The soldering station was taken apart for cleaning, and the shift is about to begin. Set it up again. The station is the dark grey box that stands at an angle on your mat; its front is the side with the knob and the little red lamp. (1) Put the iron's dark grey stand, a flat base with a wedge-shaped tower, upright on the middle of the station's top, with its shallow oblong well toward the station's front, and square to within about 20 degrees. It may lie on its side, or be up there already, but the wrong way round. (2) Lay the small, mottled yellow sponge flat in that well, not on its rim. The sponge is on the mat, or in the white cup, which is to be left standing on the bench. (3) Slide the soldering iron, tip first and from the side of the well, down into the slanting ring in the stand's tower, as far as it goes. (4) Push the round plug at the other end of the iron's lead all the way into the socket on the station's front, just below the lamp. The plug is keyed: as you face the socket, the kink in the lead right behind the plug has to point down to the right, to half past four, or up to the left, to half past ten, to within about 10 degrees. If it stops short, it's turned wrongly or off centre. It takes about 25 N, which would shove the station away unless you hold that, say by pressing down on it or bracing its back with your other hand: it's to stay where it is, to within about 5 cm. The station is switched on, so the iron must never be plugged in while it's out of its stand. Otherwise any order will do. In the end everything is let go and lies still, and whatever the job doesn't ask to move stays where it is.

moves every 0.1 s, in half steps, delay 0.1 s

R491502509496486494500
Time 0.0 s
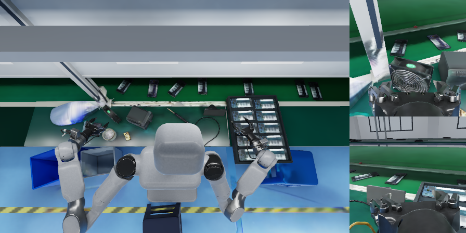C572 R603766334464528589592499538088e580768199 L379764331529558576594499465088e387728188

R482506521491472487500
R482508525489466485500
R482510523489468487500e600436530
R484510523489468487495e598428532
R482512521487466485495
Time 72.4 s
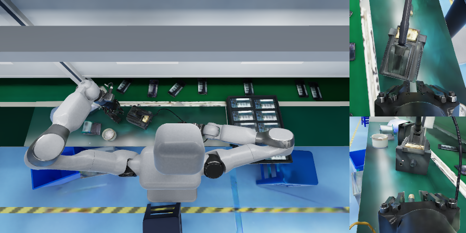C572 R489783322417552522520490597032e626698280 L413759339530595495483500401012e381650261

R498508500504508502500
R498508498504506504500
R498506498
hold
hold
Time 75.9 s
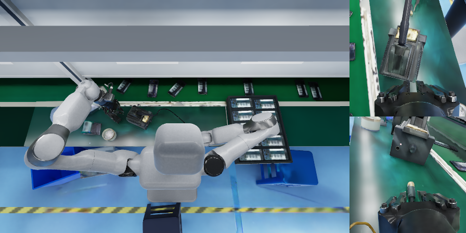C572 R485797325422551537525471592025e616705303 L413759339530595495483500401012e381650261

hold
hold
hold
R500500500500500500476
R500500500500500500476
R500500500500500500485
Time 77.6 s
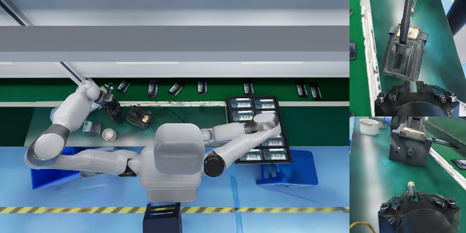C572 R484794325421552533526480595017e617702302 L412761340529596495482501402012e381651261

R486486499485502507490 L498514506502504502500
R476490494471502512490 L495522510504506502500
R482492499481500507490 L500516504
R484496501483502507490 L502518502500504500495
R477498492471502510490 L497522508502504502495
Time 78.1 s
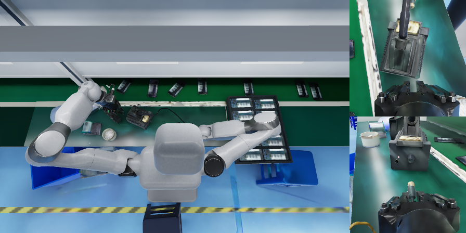C572 R479791324418552524528501596017e616701303 L411765342527596496479502402010e380652264

R475500492467502512490 L498526506502504502500
R474498496467504512490e491516515 L502524506502506502500
R472500494467504512490 L504526504500506502500
R472500494467502512490 L504526504500506502500
R472500494467502512490 L502524504502506502500
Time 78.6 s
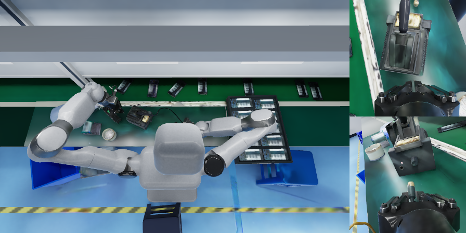C572 R472791321413548510529535589016e613704308 L410771344524597496475503403004e380653268

R474500496469504512490 L504524504
R474500494467504512490 L504524502502504502496
R475500492467504512490 L504524502502506502500
R484500497481502507490 L504514500
R486500497483500507490 L506512500
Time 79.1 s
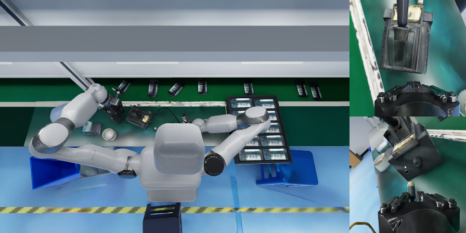C572 R466790319409541501527559576016e609708313 L410776345522597497471504404000e379654271

R480498494475502508490 L506514502500502502500
R484502497479502506490 L504514500
R484500497484500505490 L504512498500502500500
R484500501484502505490 L504512500502502500500
R482500501486502505490 L504510500
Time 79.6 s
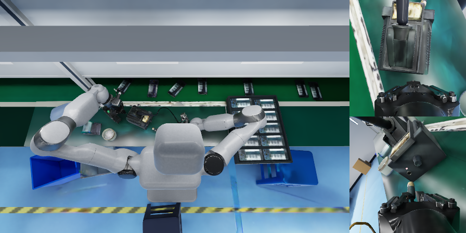C572 R462790318407535496524573564016e607712316 L411779345521598498470504405000e380654273

R484500499488500505490 L504510498500502500500
R486500499488500505490 L504508500
R490500503492500503490 L504508498
R492500503494500502490 L502506500
R490500503 L502506500500502500500
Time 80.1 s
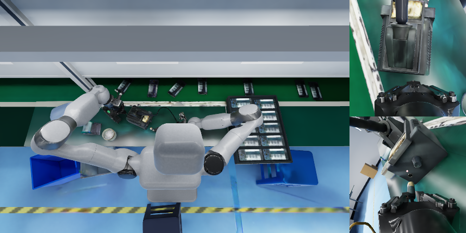C572 R458790319405531493522579557016e604714319 L412780345521598498469505405000e379655274

R490500501496500502490e483492517 L502504500
R492498503494500502490e483490517 L504504500
R494500506496500502490 L504504500
R492500505496500502490 L502506500
R490498503494500502490 L502506500
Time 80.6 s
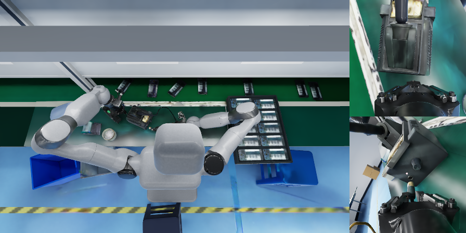C572 R456790320405530492521582553016e601714322 L412781346521598498468505405000e379655275

R490498503 L502504500500502502500
R492500503496500502490 L502504500
R492500501494500504490e483494513 L504504500e494506500
R492498501e483490515 L502504498e492508499
R496498502 L504504498
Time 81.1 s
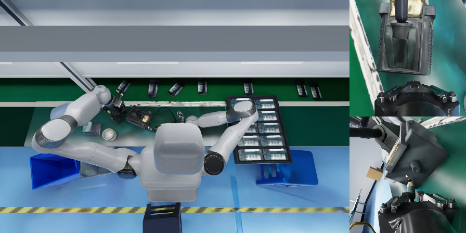C572 R454790321404528491520585549016e598714324 L412782346520598498468504405000e379656276

hold
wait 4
R496498500 L502500498
R492498499 L504500498
R490498501 L506500498
R500500500 L500500500
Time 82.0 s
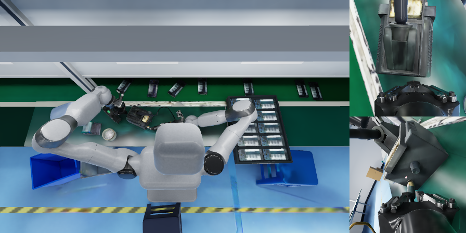C572 R453790321404528491520585549016e597714325 L413783345520598497467504406000e379656276

R500500500 L500500500
R500500500
R502500500
R504498500
hold
hold
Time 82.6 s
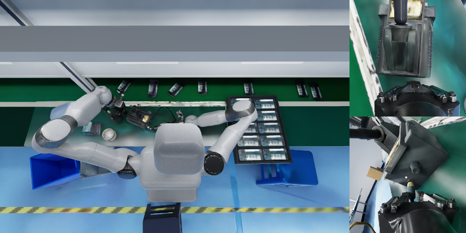C572 R453790321404527491520585549016e597714325 L413783345520598497467504406000e379656276

hold
R498500502
R496500504
R492498503
R492498505
R490498505
R500500500
R500500500
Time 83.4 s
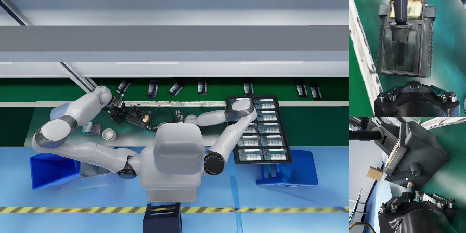C572 R452790322404527491520585549017e596714326 L413783345520598498467504406000e379656276

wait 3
L504500498
L506500496
L506500496
L506500496
L508498497
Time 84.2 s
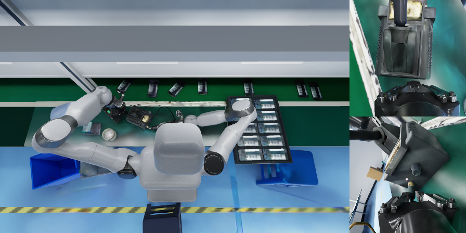C572 R452790322404527491520585549017e596714326 L413783345520598497468504405000e379656276

L508498499
L508498499
L510498497500502500500
L510498497
L510498497
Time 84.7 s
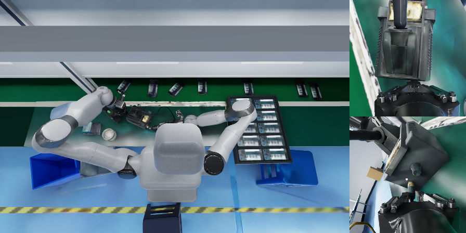C572 R452790322404527491520585549017e596714326 L414783345519598497468504405000e379655276

L500500500500500500500
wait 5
R496500502
R496500502
hold
hold
R479500510
R475500512
R481500509
R479502510e483506513
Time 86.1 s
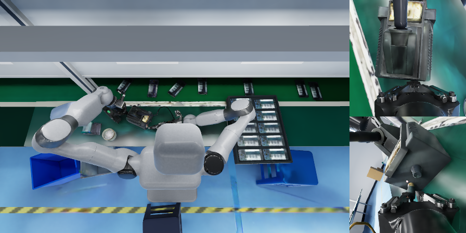C572 R451790322404527491519585549017e595714327 L414783345519598498468504405000e379655276

R475502512e481508513
R479502512
R465502513e473512518
R473502516e479510514
R469502516e477510516
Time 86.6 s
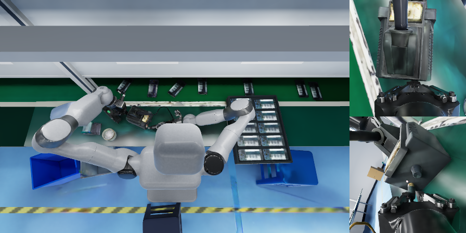C572 R451790323404527491520585549017e595714327 L414783345519598497468504406000e379655276

R459502515e468514522
R465500515
R469500516e477508514 L504500498
R460500519e468512520
R446500520e458514527
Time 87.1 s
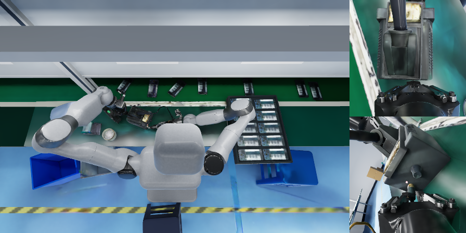C572 R451790323404527491520585549017e595714327 L414783344520598497468504405000e379655276

R440502521e454518531
R448500522e460514525
R440500521e454516531
R442498524e458516529
R404498525506496500490e445544538
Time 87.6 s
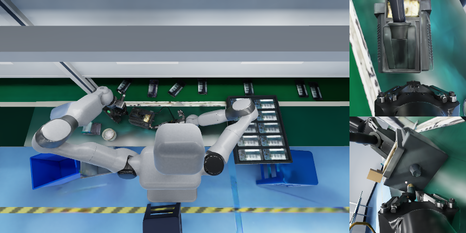C572 R452791323404528491520586547017e596711326 L415783344520598497467504406000e379655276

R500500500500500500490
R500500500
R502498498
hold
R504498498
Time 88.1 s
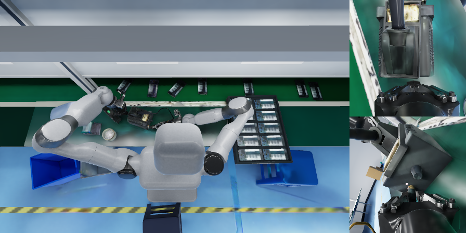C572 R449791323405528490520585548017e592712329 L414783345519598497468504405000e379655276

R504498498
R506498496
R508498497
R508498497
R500500500
R500500500
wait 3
R502500500500500500514
R502500500500500500510
R500500500500500500507
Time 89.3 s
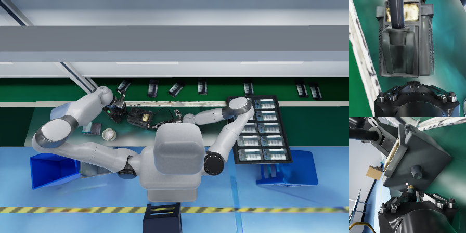C572 R450791323405528490520585548025e592712328 L414783345519598497468504405000e379655276

hold
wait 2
R506498498500498500500
R512498499502494500500
R512498501502492502500
R512500505502494502500
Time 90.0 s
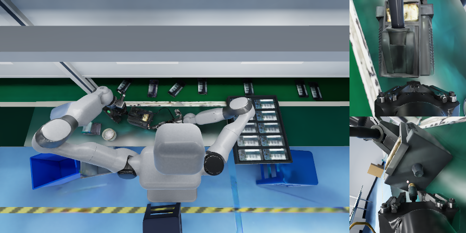C572 R452790322405527486517585549026e593711328 L414783345519598497468504405000e379655276

R512500505502494500500
R512498503502494500500
R508498503
R504502502
hold
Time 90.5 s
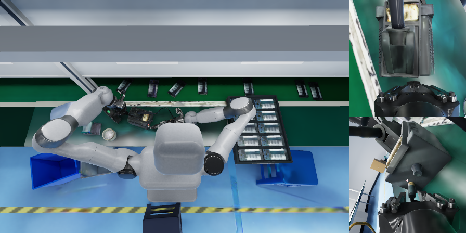C572 R454790322405527483515585551026e593710328 L414783345519598497468504405000e379655276

hold
hold
R502500502500498500475 L500500496
R502500502500498500475 L501500492
R500500500500500500485 L500500500
R500500500500500500485 L500500500
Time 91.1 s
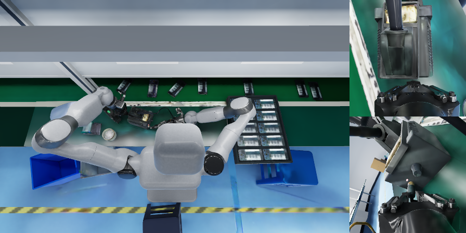C572 R454790322405527482515585551017e593710328 L415783344520598497467504406000e379655276

R500500500500500500485
hold
hold
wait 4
L500500496
L503500492
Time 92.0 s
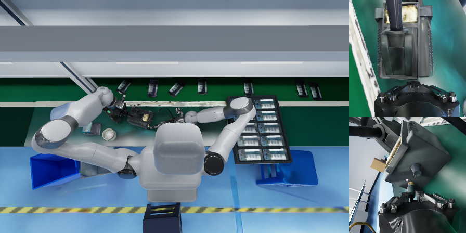C572 R454790322405527482515585551017e593710328 L415783344520598497467504406000e379655275

L505500490
L502500494
L505502492
L505502488500502498500
L507502487
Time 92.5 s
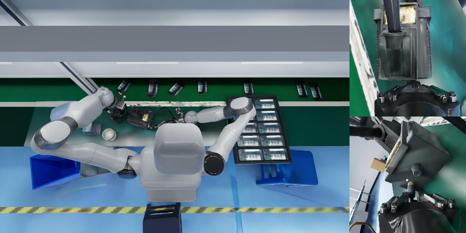C572 R454790322405527482515585551017e593710328 L415783343519598498467505406000e379655274

L507502487
L507502490
L506502494
L500500500500500500500
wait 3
R498500500
hold
R496500502
R494500502
R494500502
R492500503
R492500503
R500500500
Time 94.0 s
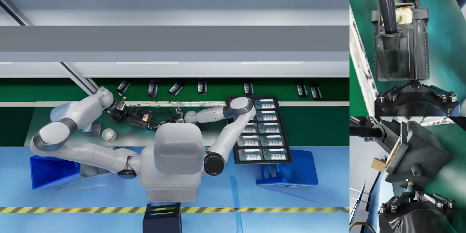C572 R454790322405527482515585551017e593710328 L415783342519598498467505406000e379655273

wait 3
R500500500500500500514 L494494502
R500500500500500500513 L488488505
R512494501500500500510 L488478505500496498500
R522488504 L490474503498494498500
R526486504 L492472501
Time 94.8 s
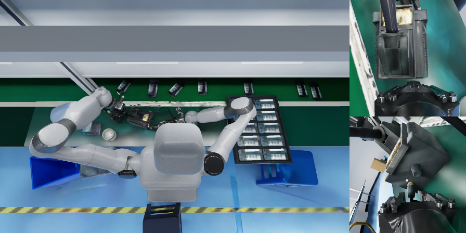C572 R455790323405527483515585551028e595709327 L415780341521598497468504405000e379655271

R518490499 L492478503500496500500
R530482496506498496500 L492466501498494498500
R545472491514498495500 L492454497496490496500
R533474490519500493508 L492456503500492496500e494500471
R517482483519500493508 L492466501500494498500e494502477
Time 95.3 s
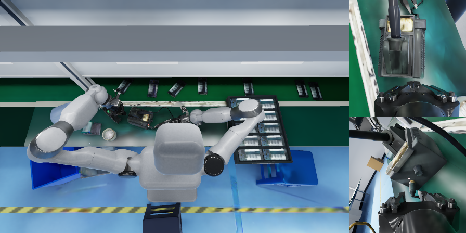C572 R463785324406531485518580557029e601703321 L414771340524597496473503404000e379653267

R514482481519498493505 L496470500498492498500
R511486483514498495500 L494476502498494498500
R509486485514498497505 L492476501500496498500
R511488485514500495505 L494474502500494498500
R509486485514500495500 L496474502498494498500
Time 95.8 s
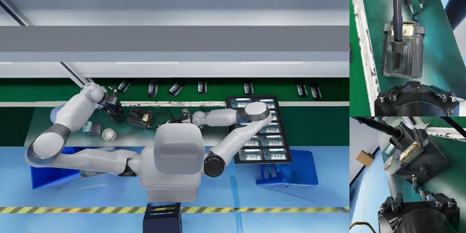C572 R467782321408538490521569569038e606697315 L414765340527596496478502403000e378653263

R507488485514498495500 L494476502
R505492488508498497500 L494484504
R505492490508500497506e513498483 L496484502500496500500
R509494491510500497506e515500481 L496482500
R507490487508498497500 L494482502500496500500
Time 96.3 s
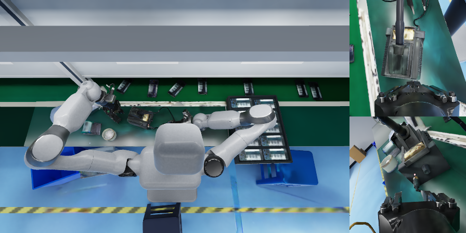C572 R469780319410543495524560577043e609695310 L414760339529595495480501402000e379652261

R507492488508498497500 L494484502
R505494488508498497500 L494486502500496500500e516484499
R505496490506500496500 L494488502e518482501
R505494490506500498500 L492490501498496500500
R505496490506500498500 L494490502
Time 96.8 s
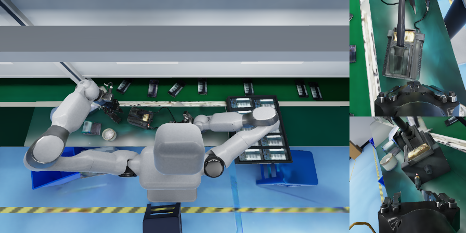C572 R470778318411546498525553581046e611693307 L414756339531595495483500402000e381650259

R505496492506500498505 L494494504
R505494492506498496505 L496498502
R505494492508498497500 Le518484503
R505494490508500497500 Le520482504
R505494488506500496500 L494502500
